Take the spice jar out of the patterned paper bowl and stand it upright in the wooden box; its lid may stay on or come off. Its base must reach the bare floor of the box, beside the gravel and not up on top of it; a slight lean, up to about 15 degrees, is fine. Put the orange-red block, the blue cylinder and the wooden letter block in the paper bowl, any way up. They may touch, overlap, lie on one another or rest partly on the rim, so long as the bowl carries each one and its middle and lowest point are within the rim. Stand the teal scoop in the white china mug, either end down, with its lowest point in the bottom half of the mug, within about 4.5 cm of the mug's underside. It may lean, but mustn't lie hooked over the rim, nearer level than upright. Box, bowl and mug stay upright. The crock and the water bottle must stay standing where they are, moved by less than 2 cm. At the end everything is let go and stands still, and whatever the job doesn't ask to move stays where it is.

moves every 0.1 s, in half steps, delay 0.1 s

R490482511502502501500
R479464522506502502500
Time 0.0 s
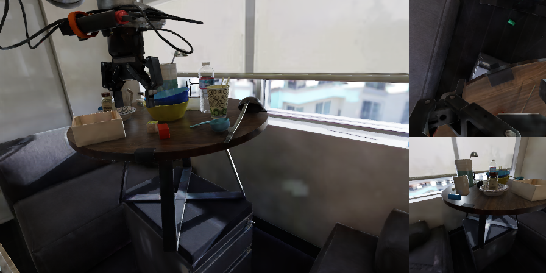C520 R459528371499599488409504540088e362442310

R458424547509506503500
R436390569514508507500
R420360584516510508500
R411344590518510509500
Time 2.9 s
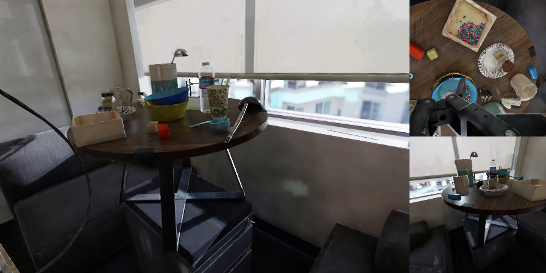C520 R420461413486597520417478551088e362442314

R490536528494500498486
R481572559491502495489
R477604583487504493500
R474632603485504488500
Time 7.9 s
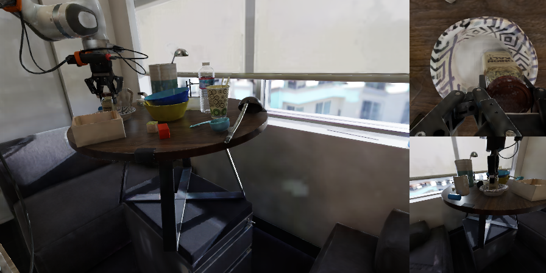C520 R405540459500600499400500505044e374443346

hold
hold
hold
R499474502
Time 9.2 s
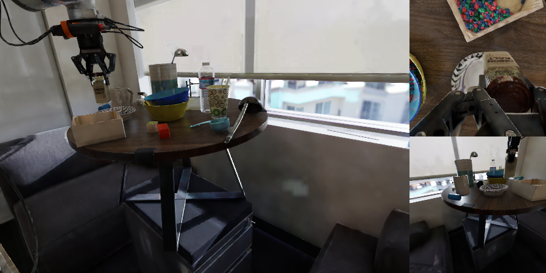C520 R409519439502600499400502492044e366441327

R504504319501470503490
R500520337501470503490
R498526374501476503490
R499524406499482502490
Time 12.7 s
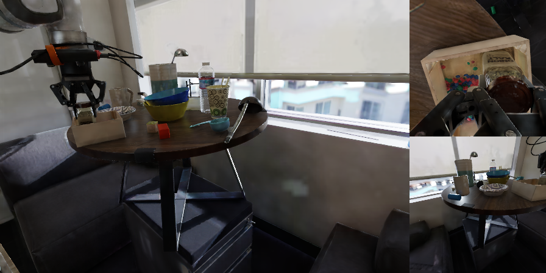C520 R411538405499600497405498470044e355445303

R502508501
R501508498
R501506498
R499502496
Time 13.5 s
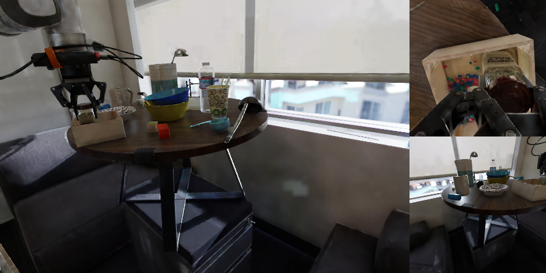C520 R412540405500600500405500470044e355445302

hold
hold
hold
R497500501499500502514
R497500501499500502514
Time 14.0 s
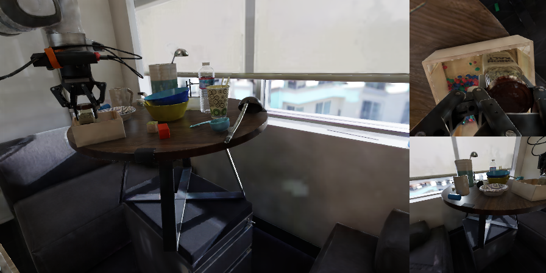C520 R412540405500600500405500470044e355445302

R497500501499500502514
R497500501499500502508
hold
hold
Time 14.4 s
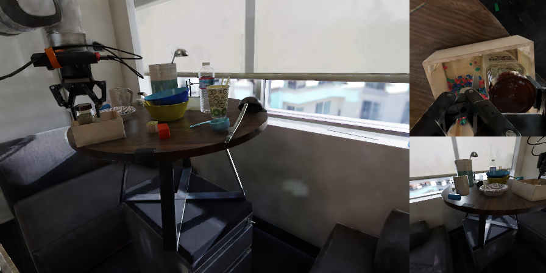C520 R412540405500600500405500470058e355445302

R497500503
R497500503
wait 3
R499478502
R499456502
R501428503
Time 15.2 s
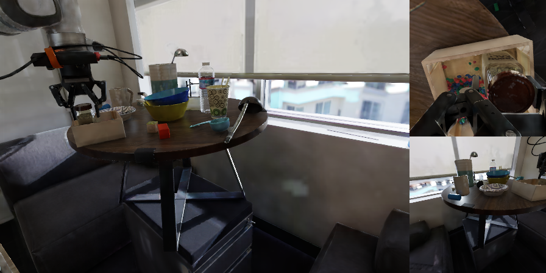C520 R412539405500600499405500470058e355445302

R506408502
R525414500
R544426501
R583452499
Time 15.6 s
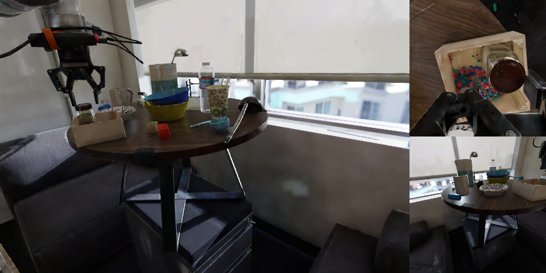C520 R413528406499600500405499470058e355445302

R619474499497502501500
R652500501
R675520502494502500500
R682536507494502500500
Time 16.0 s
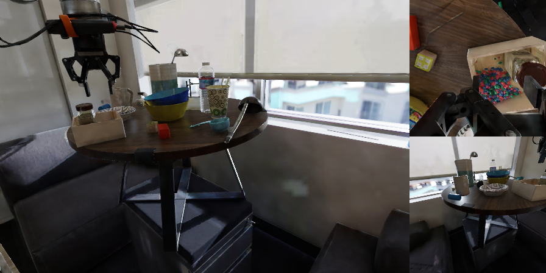C520 R428523405498600502404499471058e360444306

R685544512494502498500
R667544512495502496500
R652540513496500494500
R619530512498500495500
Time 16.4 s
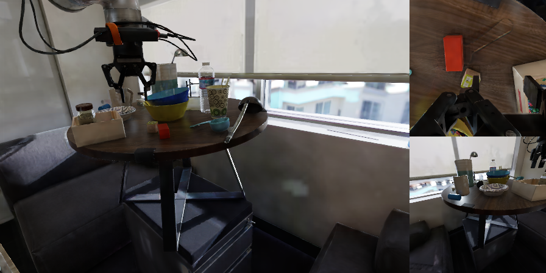C520 R451530404497600500404497473058e370441319

R593520512
R560508510
R537500509
R523496508
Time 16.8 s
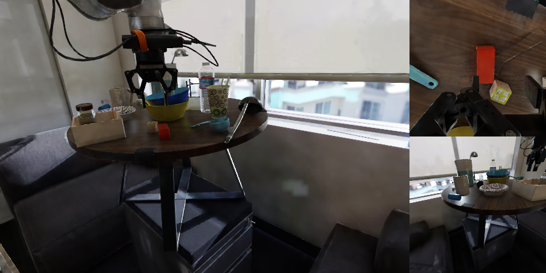C520 R463533405498600498404498473058e376441327

R514496507
R511498506
R505500504
R501502504
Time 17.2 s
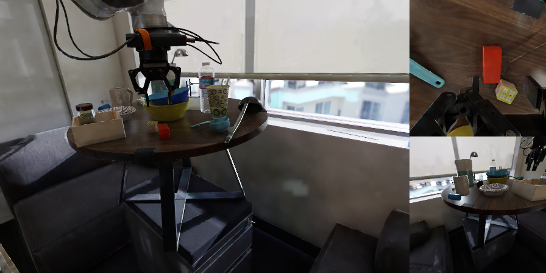C520 R466533405499600499404499473058e377441328

R498502506
R496502505
R497502503
hold
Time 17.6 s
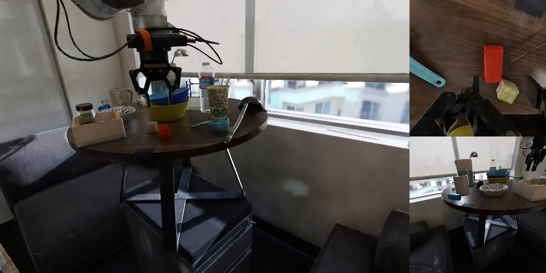C520 R466533406499600499404499472058e377441329

hold
hold
R500526500
R500554500500498500500
R500588500
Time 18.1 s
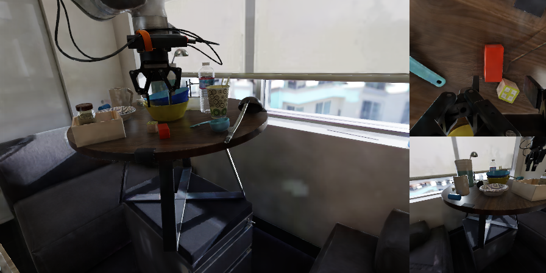C520 R466534406499600499404499473058e378441329

R497614497
R495606496
R494588494
R494552494
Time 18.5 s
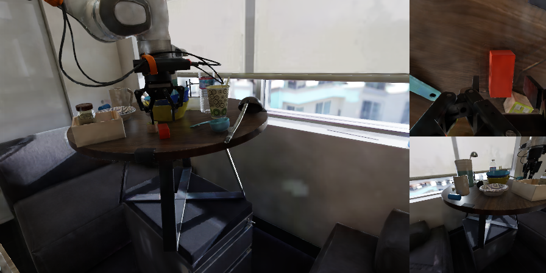C520 R467548407499600499404499472058e381442333

R494524494
R494506494
R493500495
R492500493501500498460
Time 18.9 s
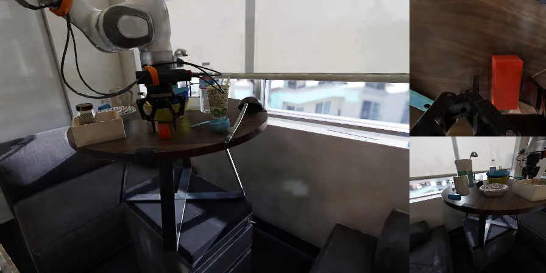C520 R467553407499600499404499472058e382442335

R492498493501500498460
R492498493501500498460
R493496495500500500460
R497496497500500500466
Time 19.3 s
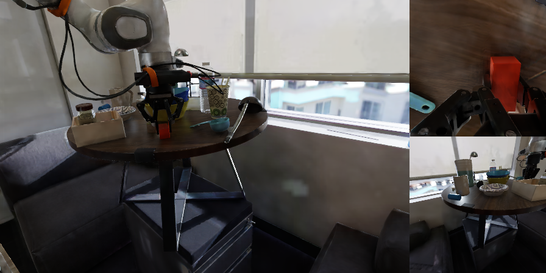C520 R466553406499600499404499472032e382442335

R498498499500498500470
R499500502498498499470
R499500502498498499470
hold
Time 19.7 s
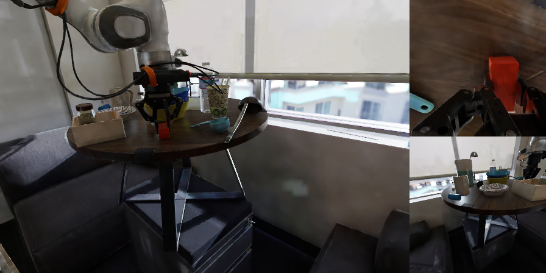C520 R466553406499600500404499472030e381442334

hold
hold
R505500498
R503476499
R503454499
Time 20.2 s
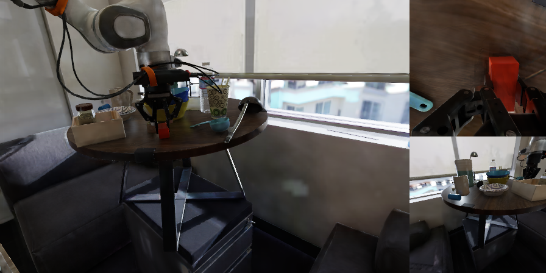C520 R466553406500600499404499471030e381442333

R493422508
R482398515500504500490
R454392535500506500490
R430398549499510497490
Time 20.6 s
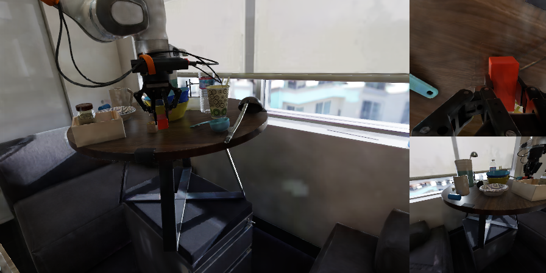C520 R465544407500600500404500471030e379441331

R399416575497510497490
R378432593497512497490
R367452606496512499490
R365468612496514499490
